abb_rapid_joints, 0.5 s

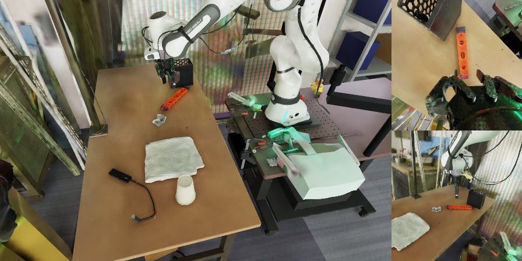R joints 30 21 -47 -119 12 131 -66, 547 -163 119, -6 -10 -99, -69 73 -3, 60. Camera 599 866 764, -13 -72 -69, -98 18 0
MoveAbsJ [30.2,20.7,-46.8,-119.2,12.1,130.6,-65.6], vmax, fine, tool0;
g_MoveTo 59.9;

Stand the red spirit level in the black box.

MoveAbsJ [31.1,32.3,-44.6,-110.2,8.3,124.6,-62.4], vmax, fine, tool0;
g_MoveTo 60.0;
